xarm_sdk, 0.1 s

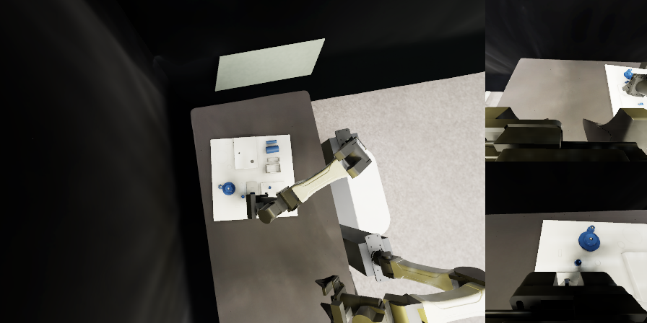R 489 -96 30, 68 -15 -72, -15 -99 6, 7. L 332 244 223, 74 -2 -67, -1 -100 2, 73. Camera 520 -124 1058, -2 -16 -99, -98 20 -1
right.set_servo_cartesian([488.6, -95.9, 29.9, 174.8, -43.8, -4.8])
right.set_gripper_position(78)
left.set_servo_cartesian([332.1, 243.6, 223.3, 178.2, -47.8, 0.9])
left.set_gripper_position(836)

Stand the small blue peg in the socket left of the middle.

right.set_servo_cartesian([484.3, -93.9, 26.6, 178.8, -43.3, -7.1])
right.set_gripper_position(0)
left.set_servo_cartesian([332.1, 243.6, 223.0, 178.2, -47.7, 0.9])
